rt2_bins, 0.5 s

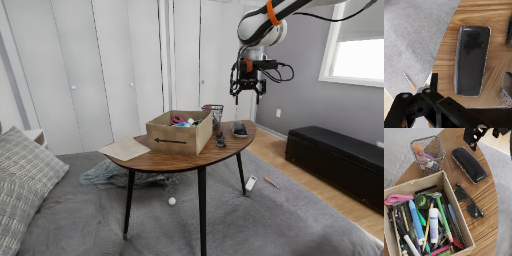R 607 -11 136, 0 -1 -100, 58 82 -1, 83. Camera 32 611 298, 82 -49 -30, -52 -85 -3

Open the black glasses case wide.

0 132 131 127 128 128 128 15
